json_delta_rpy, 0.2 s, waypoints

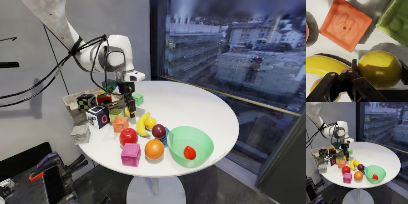R 537 40 45, -2 -11 -99, 34 93 -11, 63. Camera 255 -418 399, 60 63 -48, 72 -69 -1

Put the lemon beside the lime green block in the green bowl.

{"arm": {"position": {"x": -6.1, "y": 0.5, "z": 40.5}, "rotation": {"roll": 0.1, "pitch": 0.9, "yaw": 0.3}, "grip": 0.26}}
